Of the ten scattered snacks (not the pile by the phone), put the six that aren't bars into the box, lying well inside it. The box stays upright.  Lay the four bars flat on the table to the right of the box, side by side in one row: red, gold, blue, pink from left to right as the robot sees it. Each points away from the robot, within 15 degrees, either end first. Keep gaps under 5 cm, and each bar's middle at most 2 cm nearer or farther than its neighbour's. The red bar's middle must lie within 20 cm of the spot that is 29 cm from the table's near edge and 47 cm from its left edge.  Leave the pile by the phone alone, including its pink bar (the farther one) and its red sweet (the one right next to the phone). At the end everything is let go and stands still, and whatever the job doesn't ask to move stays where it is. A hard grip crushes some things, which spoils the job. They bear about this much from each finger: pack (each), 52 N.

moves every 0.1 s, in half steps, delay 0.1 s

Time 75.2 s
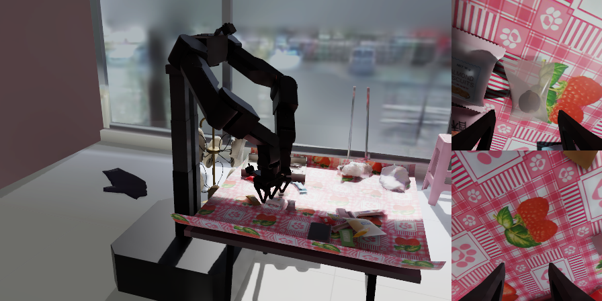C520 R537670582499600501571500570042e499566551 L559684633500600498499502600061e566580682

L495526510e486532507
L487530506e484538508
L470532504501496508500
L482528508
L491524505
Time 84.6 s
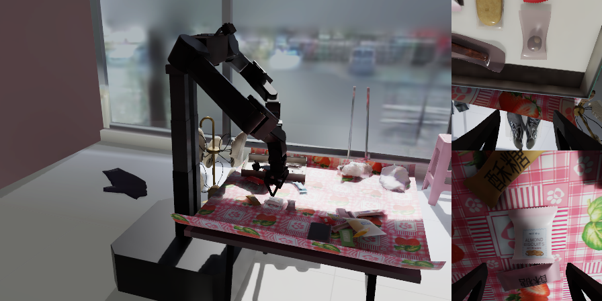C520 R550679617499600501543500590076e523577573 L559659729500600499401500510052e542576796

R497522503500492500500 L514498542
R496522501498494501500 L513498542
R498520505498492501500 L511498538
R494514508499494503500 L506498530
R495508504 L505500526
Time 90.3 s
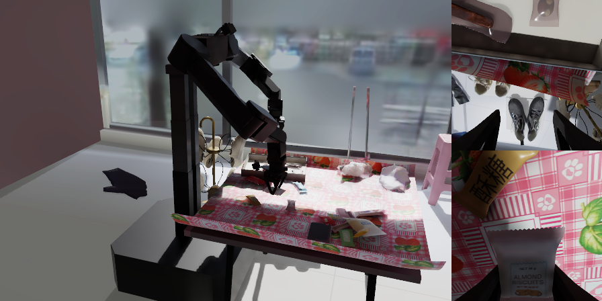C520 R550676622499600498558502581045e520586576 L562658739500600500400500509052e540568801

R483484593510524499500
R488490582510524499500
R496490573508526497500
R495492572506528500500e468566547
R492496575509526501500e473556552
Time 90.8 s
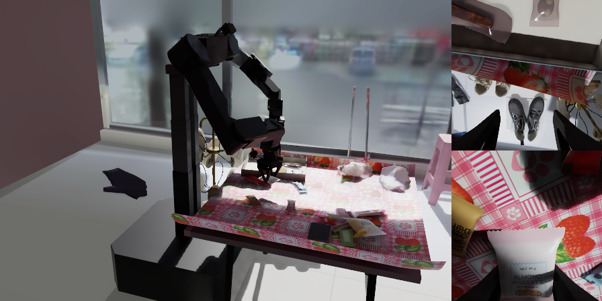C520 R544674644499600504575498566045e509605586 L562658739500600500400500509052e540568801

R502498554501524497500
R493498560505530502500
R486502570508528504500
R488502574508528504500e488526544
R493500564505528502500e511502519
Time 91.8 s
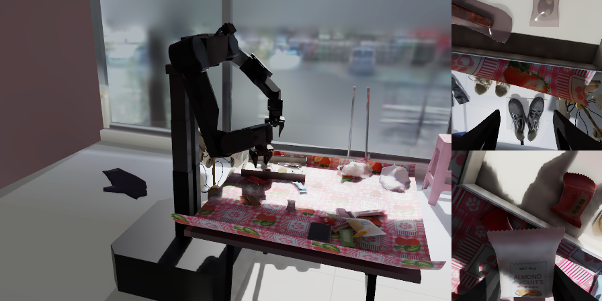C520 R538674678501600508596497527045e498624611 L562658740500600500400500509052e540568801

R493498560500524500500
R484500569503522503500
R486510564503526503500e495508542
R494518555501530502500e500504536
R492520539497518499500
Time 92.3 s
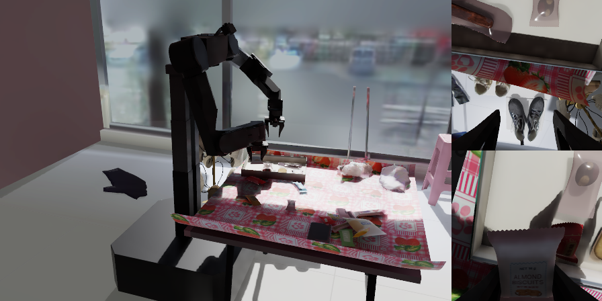C520 R536675694502600509600498502045e495627622 L562658740500600500400500509052e540568801

R492528532501520502500
R492538520501522504500
R494540508499520503500e496502508
R500524500498512501500e508496497
R502520493
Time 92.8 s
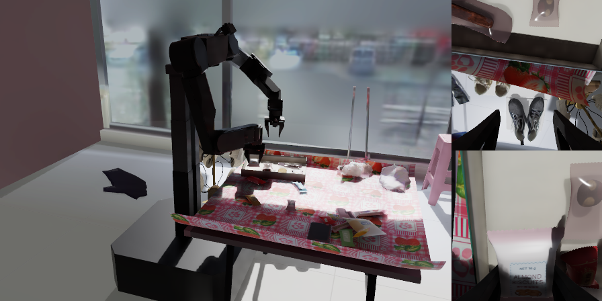C520 R533682701502599511599499485045e493628628 L562658740500600500400500509052e540568801

R509522489497504499500
R510524486
R510520486
R509516489497502499500e520492491
R509514490e522490490
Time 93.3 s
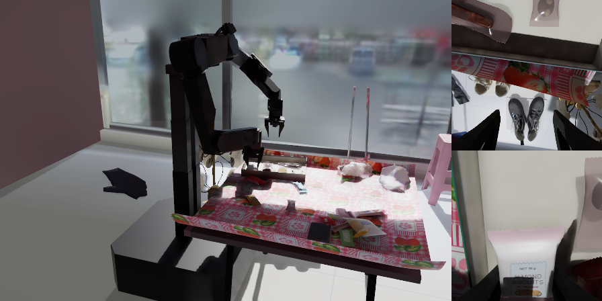C520 R533687701502599512598500481045e494628628 L562658740500600500400500509052e540568801

R514514485
R518514483
R516510484495500498516
R515504482495500498516
R516500486497500497511
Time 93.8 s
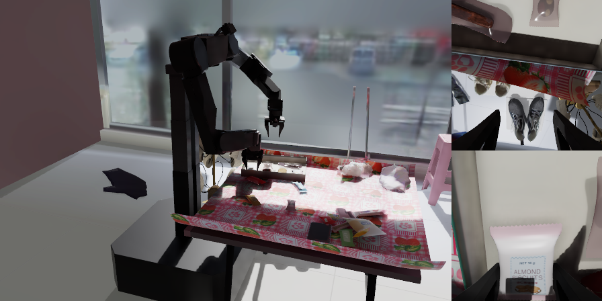C520 R532689702501599512598501482059e495627628 L562658740500600500400500509052e540568801

R516498486
R518498485
R518498485
R512500487
R504502492
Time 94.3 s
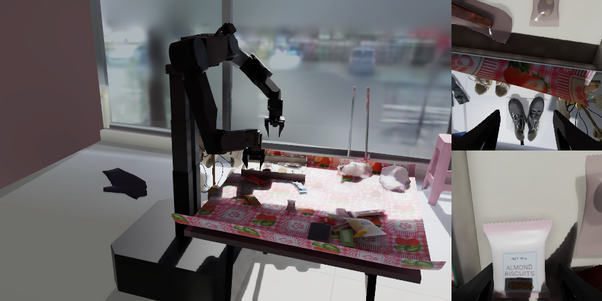C520 R534688701503599511598500482060e496627628 L562658740500600500400500509052e540568801

hold
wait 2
R502480499
R501462497
R501444497502486499500
R503438490502472499500
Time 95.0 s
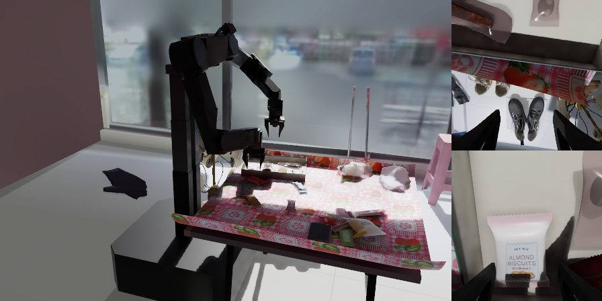C520 R533684700500600509599501487060e498626625 L562658740500600500400500509052e540568801

R510448469499466496495e545474453
R508458455499464496495e552468442
R503476442494460496493
R497484444497462499500
R494490447498462501500
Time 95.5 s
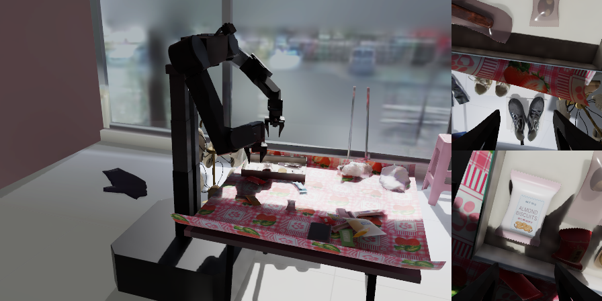C520 R534676689498600506598500521052e507619615 L562658740500600500400500509052e540568801

R497494444497462499500e545456446
R499502441497464497500e546454448
R501504441494464496500
R496504465495478498500
R495510479497480499500
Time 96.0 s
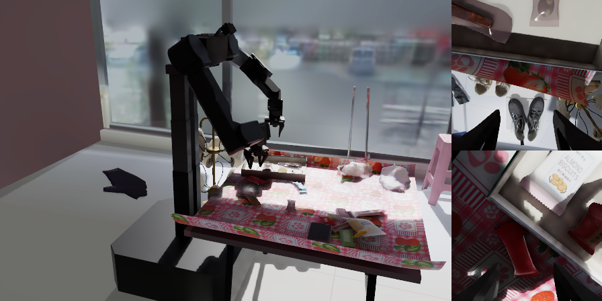C520 R534677676498600502588501548052e515612605 L562658740500600500400500509052e540568801

R495512485500478500500
R501512478497482499500
R503512478497486499500
R498510482498492501500
R500510487497492499500
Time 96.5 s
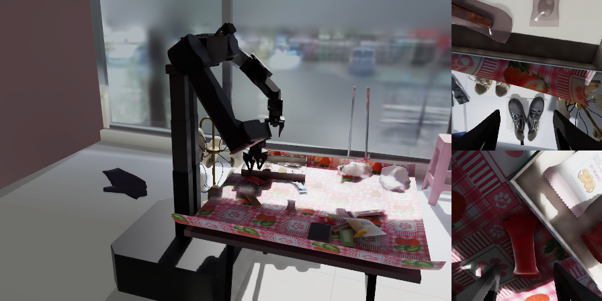C520 R533679674498600503579499561052e518609604 L562658740500600500400500509052e540568801

R499512490497486499500
R499514492497484499500
R501514496497486499500
R501512496497488499500
R500506500498492501500
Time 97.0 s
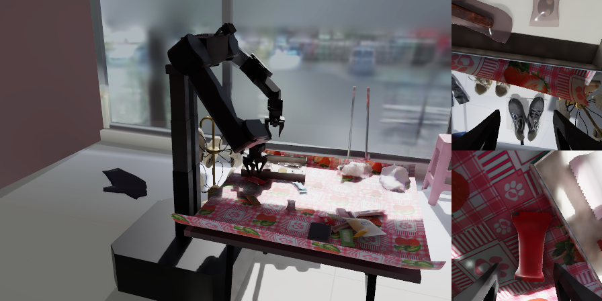C520 R532684670499600500571501570052e520608604 L562658740500600500400500509052e540568801

R500498506
R501496510
R500496506
R499496504
R499496504
R500496506
R499496504
R499498504
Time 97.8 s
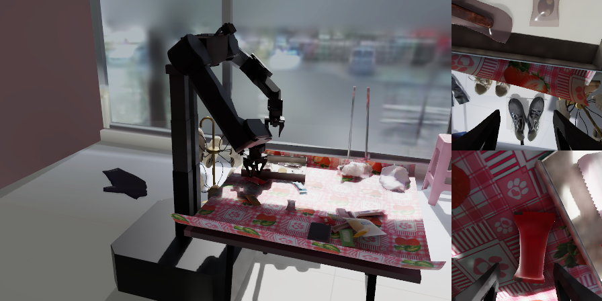C520 R533683671499600500570501571052e521607604 L562658740500600500400500509052e540568801

hold
hold
R501510504500502500500
R502520506500506500500
R503518501
R495520498
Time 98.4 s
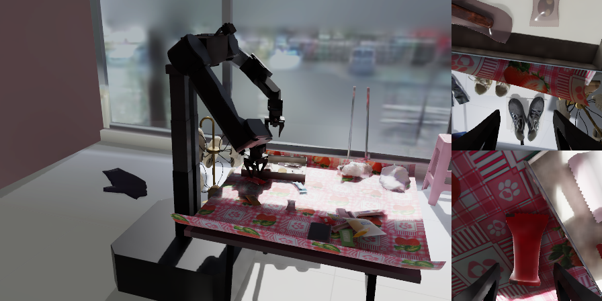C520 R534685672499600501572500569052e521607605 L562658740500600500400500509052e540568801

R493522498
R491524499
R492522501
R489522499
R487518500
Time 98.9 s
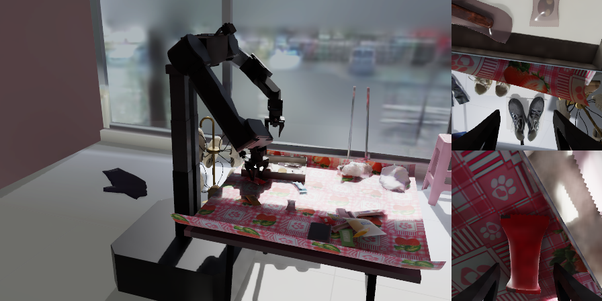C520 R535688672500600501572500569052e521607607 L562658740500600500400500509052e540568801

R487516500
R488514502501500502495
R488514502501500502495
R487512500498498501492
R487510500498498501492
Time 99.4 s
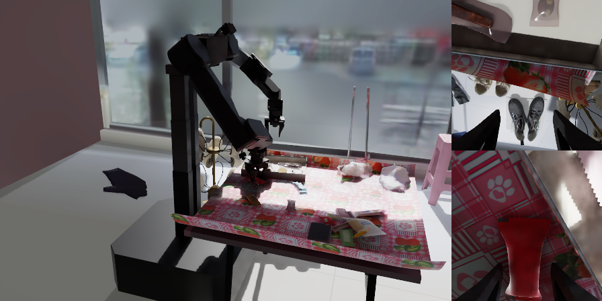C520 R535690671499600501572500569044e521607607 L562658740500600500400500509052e540568801

R488508502500500500492
R490506501500500500492
R487508500501500502492
R489506499501500502492
R495502498498500501492
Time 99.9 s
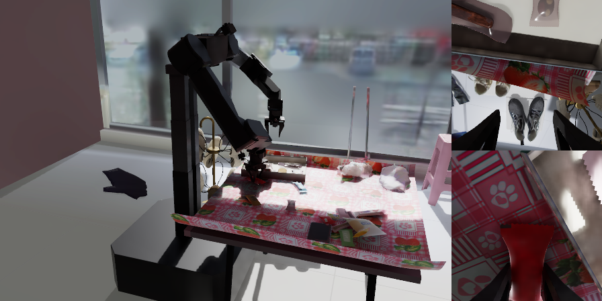C520 R533691672499600501572500569028e521608607 L562658740500600500400500509052e540568801

R497502499498500501492
R497502499501500502492
R497502499501500502495
R499502498500500500495
R499500498500500500506
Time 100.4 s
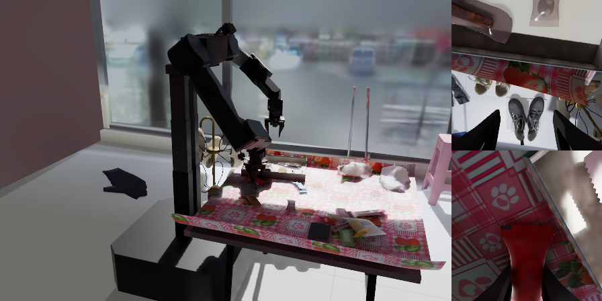C520 R533691672499600501572500569026e521608608 L562658740500600500400500509052e540568801

hold
hold
hold
R500482500
R500462500
R503440503502492499500
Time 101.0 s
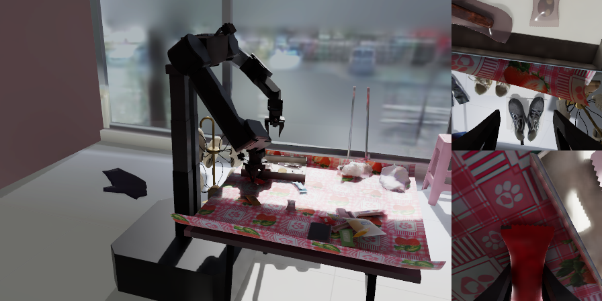C520 R532688671498600499571502571026e522606606 L562658740500600500400500509052e540568801

R511426501504486499500
R537428472505476496500
R566432445504468494500
R573460424499470490500
R559488433499472492500e561404475
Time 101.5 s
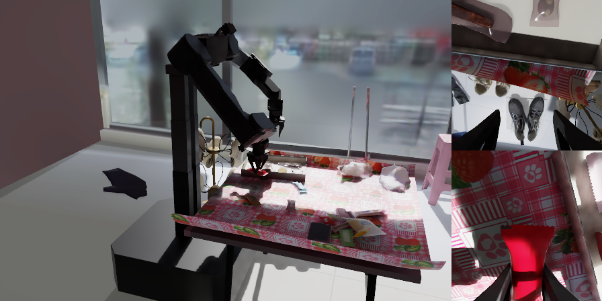C520 R540676663499600501555500584026e528598601 L562658740500600500400500509052e540568801

R532502451499476498500e547424490
R529516456494472496500
R524526477499476498500
R515528476496478499500
R516520492497488497500
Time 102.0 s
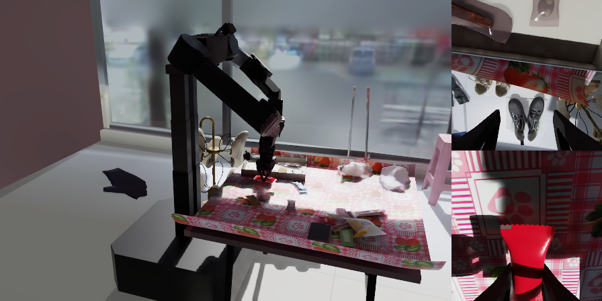C520 R543684654497600501536500593026e536586600 L562658740500600500400500509052e540568801

R519514500499496496500
R515514501
R510512499e490516501
R505510502499498498500e487520500
R496512512
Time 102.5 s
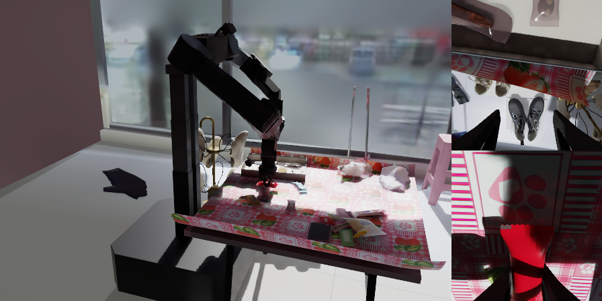C520 R544688653498600499533501594026e537587603 L562658740500600500400500509052e540568801

R503510508
R509508501
R506506504
R503502508
R503498508e496506499
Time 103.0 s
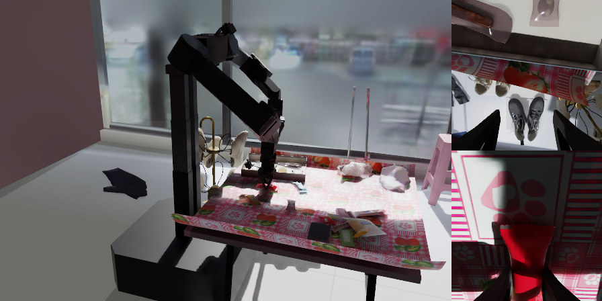C520 R545691653499600499534501594026e536589603 L562658740500600500400500509052e540568801

R503496509e495506498
R499498509
R498498507
R498496507
R498496507
R499498504
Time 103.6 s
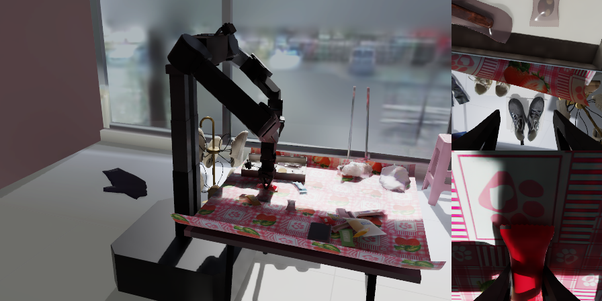C520 R545691653499600499533501594026e535590603 L562658740500600500400500509052e540568801

hold
hold
R501498502500500500514
R500498500500500500514
R502498499500500500510
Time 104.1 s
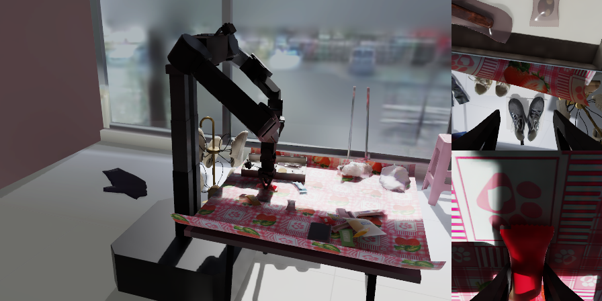C520 R545691654499600500533501594039e535590603 L562658740500600500400500509052e540568801

hold
hold
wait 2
R502478499
R502460499
R493446492504510499505
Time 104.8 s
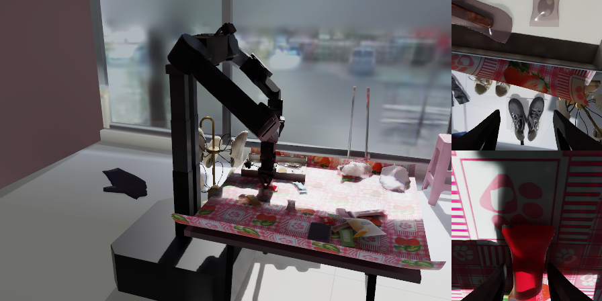C520 R544686655499600500534501594041e532590599 L562658740500600500400500509052e540568801

R493444468501520497505
R480462448502530499509
R470478449504536501507
R454494452506540504510
R455500450503540503507
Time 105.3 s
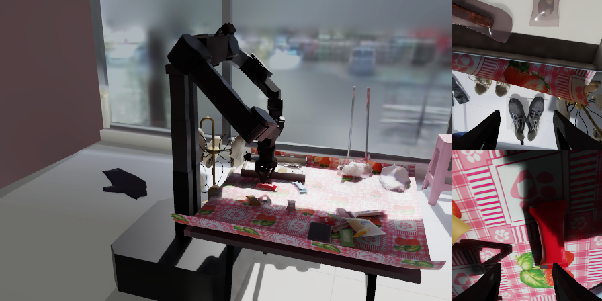C520 R540680643500600500558500582053e523592586 L562658740500600500400500509052e540568801

R463498447503538501500
R465498447503538501500
R464500445503540501500e431504448
R466502450503536501500e440498455
R477500459498520501500
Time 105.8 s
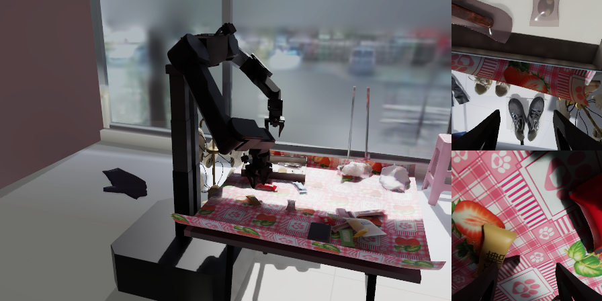C520 R532680630500600500582500558056e505597573 L562658740500600500400500509052e540568801

R478504474501520502500
R481504481503520501500
R479506477503518501500
R480506473499516503500
R486502484501510502500
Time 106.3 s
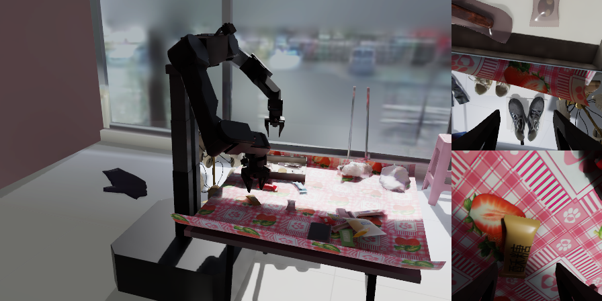C520 R529681623500600500590500543056e497598568 L562658739500600500400500509052e540568801

R491506493503510501500
R492508488500514500500
R487512488499518503500
R485514486499518503500
R489514487499514503500
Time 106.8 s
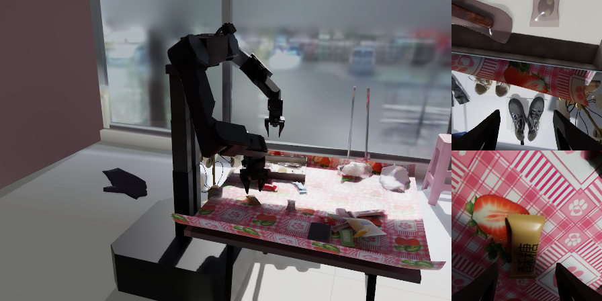C520 R528682623501600501594499533056e493599567 L562658739500600500400500509052e540568801

R492508488499506503500
R495504491
R497502492
R495502493
R495502493
R495502493
R496502495
